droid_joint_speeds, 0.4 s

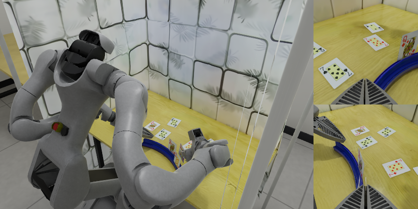R joints -130 -40 56 -136 27 -11 58, 230 -276 138, 37 62 -69, 86 -51 0, 1. L joints 110 -4 21 -149 45 31 -42, 271 -32 70, 58 -53 -62, -68 -73 0, 0. Camera -457 -679 945, 63 53 -56, 64 -77 0

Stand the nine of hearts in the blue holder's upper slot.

[-0.07, -0.02, -0.03, -0.01, 0.00, 0.05, -0.08, 1.00, -0.01, 0.02, 0.00, 0.00, -0.02, 0.01, 0.01, 1.00]
